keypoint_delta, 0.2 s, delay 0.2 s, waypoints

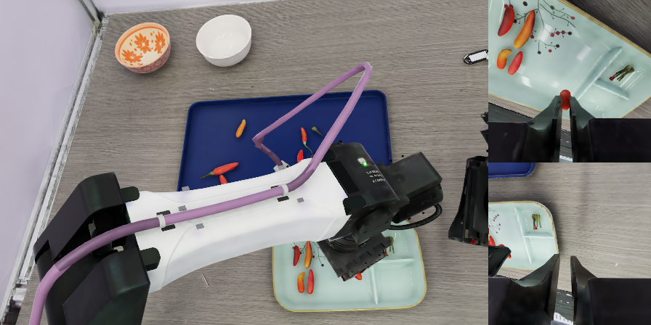R 164 600 191, -22 90 39, 95 28 -11, 12. L 22 650 167, -10 99 13, 88 2 48, 9. Camera 704, -18 87 46, 98 20 0

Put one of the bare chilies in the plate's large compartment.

R501500500503501499494498500 L503507495496499501504500505
